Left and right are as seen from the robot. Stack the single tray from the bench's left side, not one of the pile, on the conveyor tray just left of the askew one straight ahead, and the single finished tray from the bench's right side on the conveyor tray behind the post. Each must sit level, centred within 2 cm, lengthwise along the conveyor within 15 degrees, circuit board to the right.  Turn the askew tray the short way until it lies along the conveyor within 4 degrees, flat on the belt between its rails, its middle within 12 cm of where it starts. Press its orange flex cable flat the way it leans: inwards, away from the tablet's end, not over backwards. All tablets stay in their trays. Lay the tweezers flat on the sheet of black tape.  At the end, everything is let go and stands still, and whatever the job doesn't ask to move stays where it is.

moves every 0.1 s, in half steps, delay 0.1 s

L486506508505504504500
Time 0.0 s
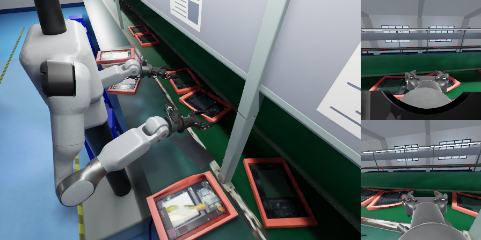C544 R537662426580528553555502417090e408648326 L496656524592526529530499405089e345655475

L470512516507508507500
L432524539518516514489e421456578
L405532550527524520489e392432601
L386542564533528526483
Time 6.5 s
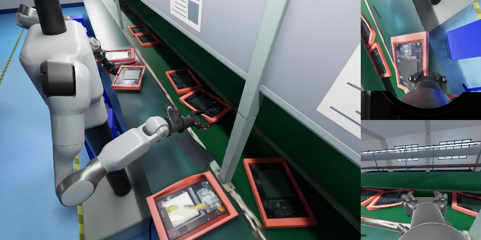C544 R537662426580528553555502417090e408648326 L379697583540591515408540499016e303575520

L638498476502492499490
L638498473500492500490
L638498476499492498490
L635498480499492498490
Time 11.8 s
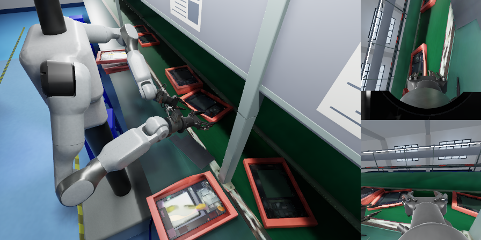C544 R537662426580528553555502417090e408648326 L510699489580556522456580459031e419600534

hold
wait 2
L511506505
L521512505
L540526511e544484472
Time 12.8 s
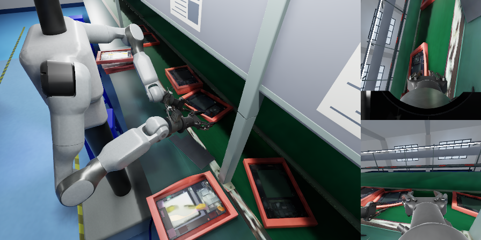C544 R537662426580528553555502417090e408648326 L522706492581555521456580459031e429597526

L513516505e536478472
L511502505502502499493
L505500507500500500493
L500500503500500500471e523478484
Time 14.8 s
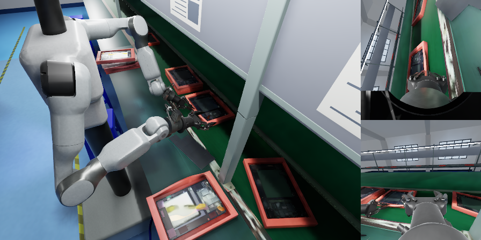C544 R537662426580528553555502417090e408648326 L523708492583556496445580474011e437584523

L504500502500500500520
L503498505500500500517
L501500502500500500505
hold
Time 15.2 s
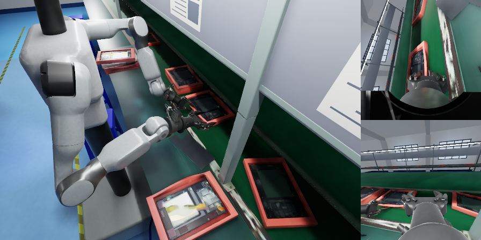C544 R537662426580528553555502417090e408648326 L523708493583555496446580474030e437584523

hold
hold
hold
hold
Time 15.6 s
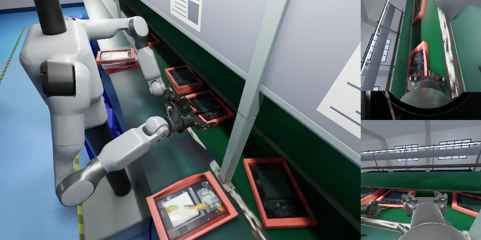C544 R537662426580528553555502417090e408648326 L523708493583556496445580474030e437584523

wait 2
R504506509496494501493 L484490502
R507512517490488500493 L468478503
R517524537479474498464 L439468518501496504500
R523538553469462498467 L422460531501494509500
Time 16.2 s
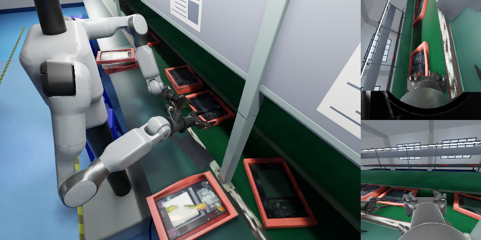C544 R537665431574533559563497423075e416647324 L518704495583556497446580474030e435578526

R532540556463456497460 L412454555504492517500
R535540556460454496462 L409454569507488520500
R533538553460454496460e657444489 L409452579507486520500
R531536551460454496465e652440503 L407456576505488521500e428424546
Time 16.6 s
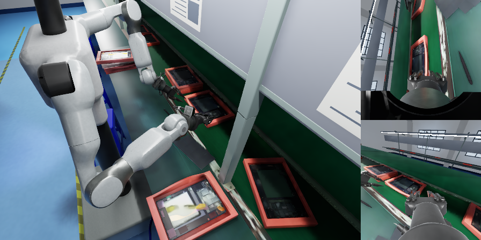C544 R541675443552549570584480450021e441641322 L501694509576565506439574473030e425564534

R528538544460452496480 L410458584504488519500e421428544
R528536544460454496494 L414458583504488517500
R524534541460454496500 L415460587506488518500
R520530545462454495500 L416462589504490517500
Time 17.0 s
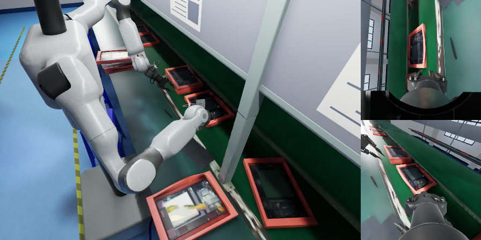C544 R543685452528569567595471490000e466630328 L484686526565574515431566470030e411549540

R518530543463456497500 L420462591505490514500e415444518
R514532547464456498500 L417466591506488515500e416450516
R513524542469462498500 L431470576505490514500
R511520539474468499500 L443474562504494509500
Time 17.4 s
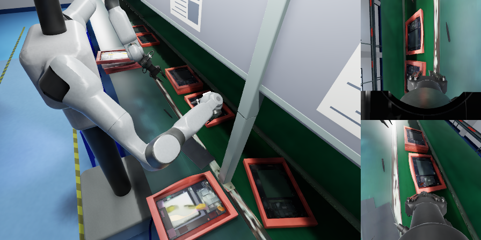C544 R544693458510584553592472526000e482623343 L469679544556580522427560467030e397539543

R506512530484478499500 L462484539502496506500
R507506520492486499500 L473492524501496504500
R503504508494494499500 L489496508
L493500500
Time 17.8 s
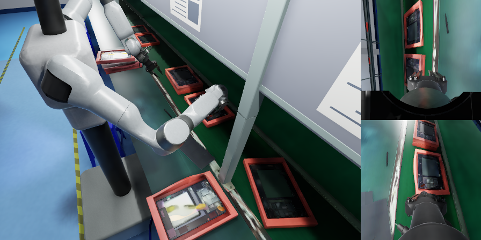C544 R545695462505588547589475539000e488619352 L463677551553581525426559466030e393534542

L497502495
L497502495
L497502495
L497502495
hold
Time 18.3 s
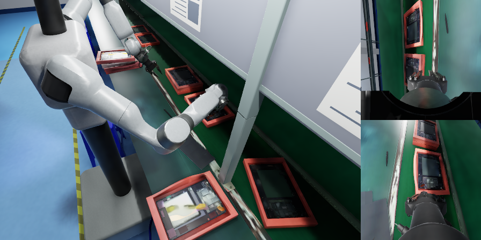C544 R545695462505588547589475539000e488619353 L463677550553581524426558466030e392534542

hold
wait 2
R499510508493502497500
R500522517485504493500
R492534537479506491500
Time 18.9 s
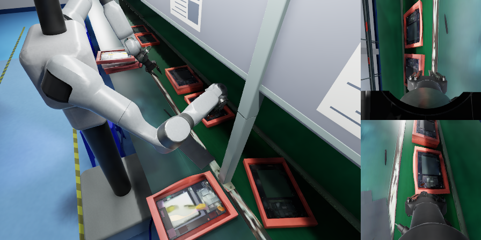C544 R546697462508591541589475538000e489619357 L463677550553581524426558466030e392534542

R492544547474506487500
R484536550484502492500
R480524548
R491522526
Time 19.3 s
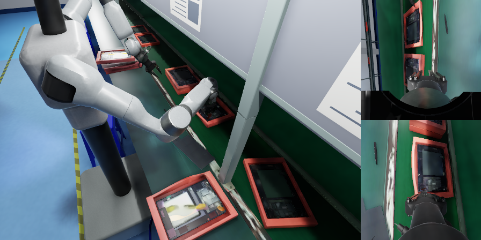C544 R544704471514594530589474538000e489620368 L463677550553581524426558466030e392534542

R491522519
R490522510
R492520503
R497514500
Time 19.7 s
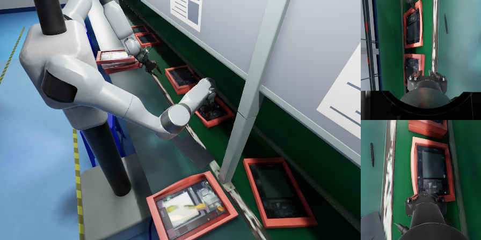C544 R543707473515594530589474538000e488621371 L463677550553581524426558466030e392534542

R497508500e492512503
R497492500
R494480499
R503458490511496509500
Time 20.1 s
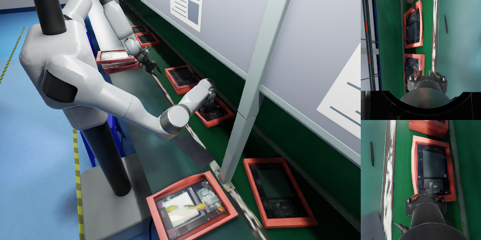C544 R542707473514594530589475539000e488621369 L463677550553581524426558466030e392534542

R512440479520494515500
R527442466523498515500
R522454469520498515500
R514478478511498509500
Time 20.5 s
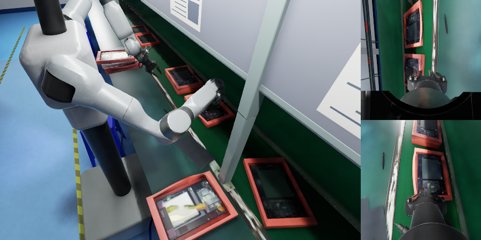C544 R544696470502590544589479540000e489620363 L463677550553581524426558466030e392534542

R508496487
hold
hold
hold
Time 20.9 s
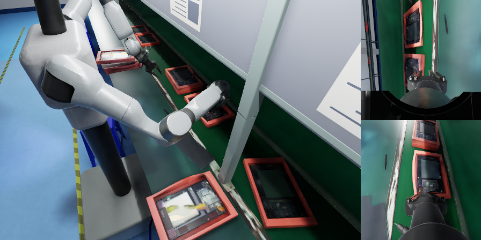C544 R545695468501589545589479540000e489619361 L463677550553581524426558466030e392534542

R482498503501500502514
R466498504502500503506
R424494510504498509508
R396494512504496512500
R373496519505492514512
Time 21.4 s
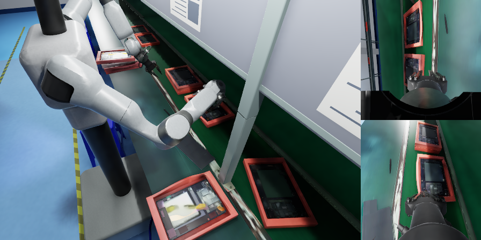C544 R532694470496588547590483540008e487622358 L463677550553581524426558466030e392534542

R367498520506492515510
R365506524504494517509
R368512528503494515500
R368518535506492515500
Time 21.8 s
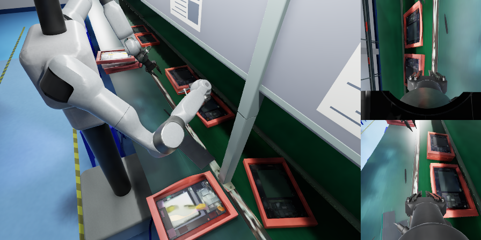C544 R507694474485586549590492543019e482627354 L463677550553581524426558466030e392534542

R366524539506492515500
R385526532505494514500
R400522529504494512500
R433516520501498509500
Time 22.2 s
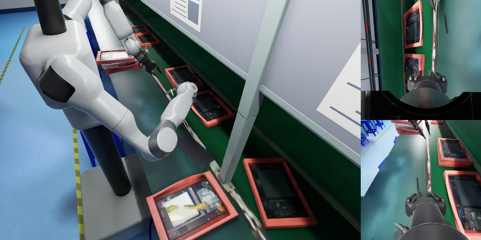C544 R486699481475583551589498546019e477633355 L463677550553581524426558466030e392534542

R453510514502498506500
R479504508
R490502503
R495500503
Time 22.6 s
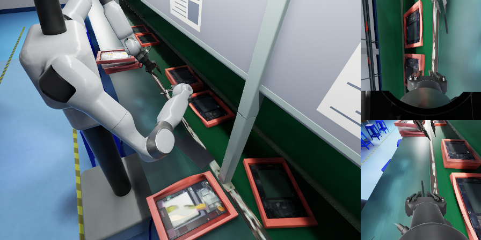C544 R481700482473582551588500547019e475636356 L463677550553581524426558466030e392534542

R497500502
R496500501
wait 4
R496512505
R495526511500498500500
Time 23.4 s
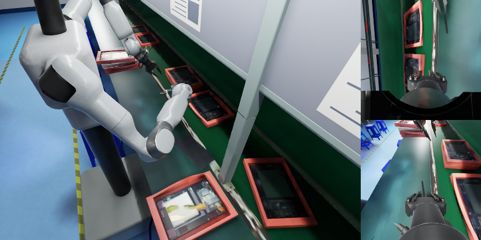C544 R480700483473581551588500547019e474636357 L463677550553581524426558466030e392534542

R492544516497496500500
R492554520497496500500
R491544521
R493532517
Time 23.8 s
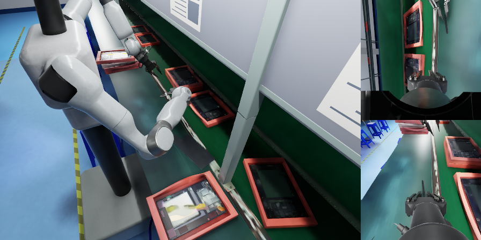C544 R478709486471582550587500549019e473638361 L463677550553581524426558466030e392534542

R494522512
R496516508
R498510504500498500492
R500504500500498500492
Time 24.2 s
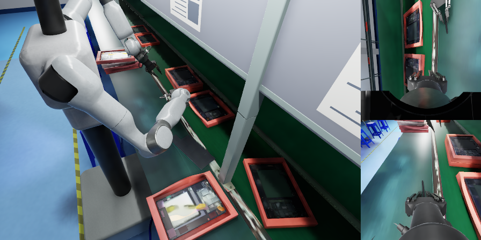C544 R477712488471581550587500549018e472639363 L463677550553581524426558466030e392534542

R502502499499500498482
R502502499499500498486
R503498500500500500493
R503494500500500500493
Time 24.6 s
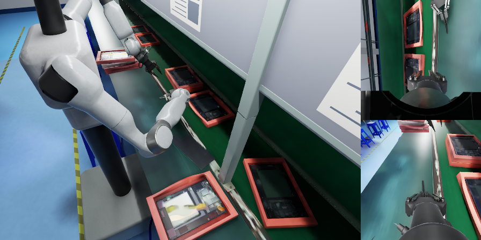C544 R477712488471582550587501550007e473639363 L463677550553581524426558466030e392534542

R502484499500500500493
R503472500
R506460501
R508454501
R508468501
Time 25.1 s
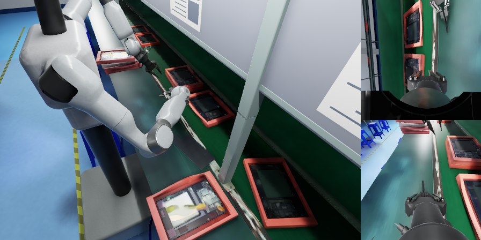C544 R476706488471582549587501550007e473638363 L463677550553581524426558466030e392534542

R507484503
R506494501
R506496501
R506496501
R504496499
R503496500
hold
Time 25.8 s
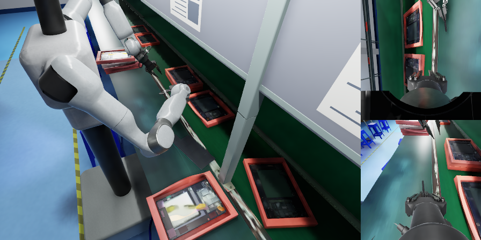C544 R477705488471582550587501550007e474637362 L463677550553581524426558466030e392534542

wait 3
R508500484
R516500467500502500493
R536502426499508498493
R547506393500510500493
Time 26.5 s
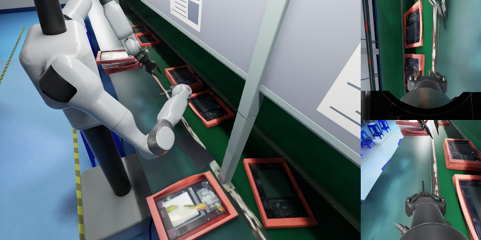C544 R480703482472581551587500548007e474635355 L463677550553581524426558466030e392534542

R561510368497510500493
R566510358497512500493
R564508359497512500493
R565510356497512500493
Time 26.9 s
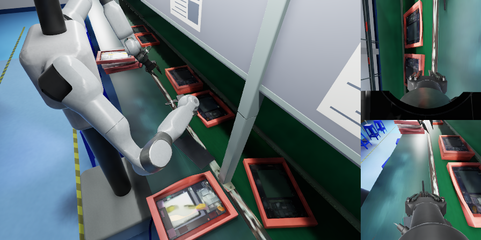C544 R492703458475581553591500542007e472630336 L463677550553581524426558466030e392534542

R565508356497512500493
R565510353497512500493
R564510354496512501493
R562512353496512501493
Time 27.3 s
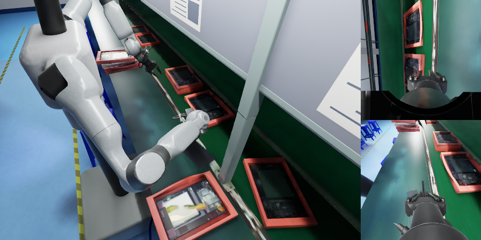C544 R504703432479581555593500536007e468622320 L463677550553581524426558466030e392534542

R547530393497508500493
R528550429496506501493
R506546471
R499534488
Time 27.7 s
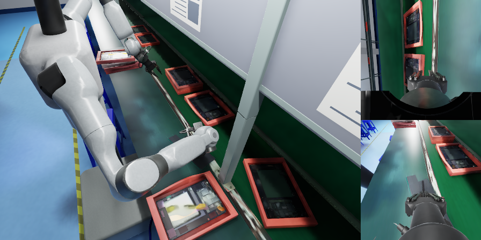C544 R511708417481582555595500532007e465618313 L463677550553581524426558466030e392534542

R494520499500500500514
R495512496500500500509
R495510496498500501507
R498508497
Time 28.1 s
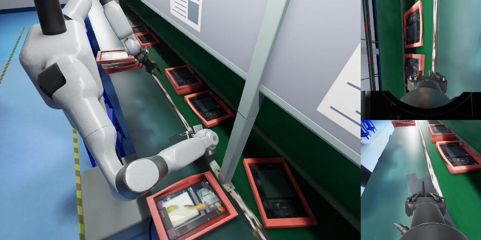C544 R511710417481581555595500532015e465619313 L463677550553581524426558466030e392534542

R498506497
R498506497
R499504498
hold
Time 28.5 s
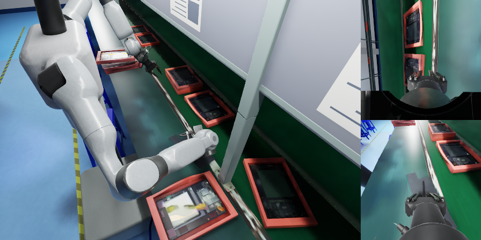C544 R511711417481582555595500532015e465619313 L463677550553581524426558466030e392534542

hold
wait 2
R500480500
R500458500
R506436467495508503500
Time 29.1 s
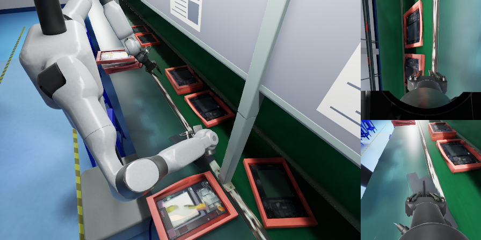C544 R510708417480582554595501532015e464616311 L463677550553581524426558466030e392534542

R513430432489516508500
R517440390481522511506
R515452369477526516506
R516458356476528517508
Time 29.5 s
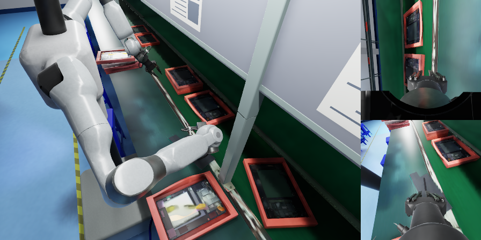C544 R511696399480586547598514517020e463606304 L463677550553581524426558466030e392534542

R519456357476530517505
R518462355476532517507
R520468356477536516505
R520478356482540516506
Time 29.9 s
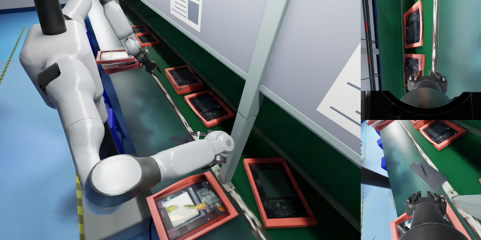C544 R514689373477589539596528492027e460591296 L463677550553581524426558466030e392534542

R521484353483542514500
R523496349485548513500
R522502352488550514500
R518512345488554514500
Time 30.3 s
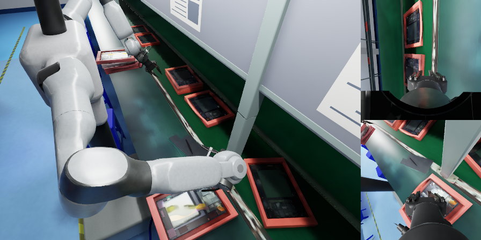C544 R518687347480590539584536460030e456579292 L463677550553581524426558466030e392534542

R521518350491558511500
R519524350493560510500
R519526350493560510500
R514522370493550510500
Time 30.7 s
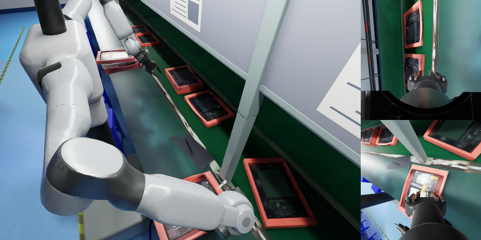C544 R523691320490590542558540429030e455573291 L463677550553581524426558466030e392534542

R513518393495542506500
R510514434498528504500
R502512454498516504500
R501506484500508503500
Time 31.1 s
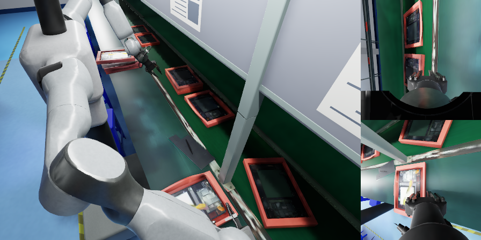C544 R525693304496591541540539417030e455573291 L463677550553581524426558466030e392534542

R501502494
hold
hold
hold
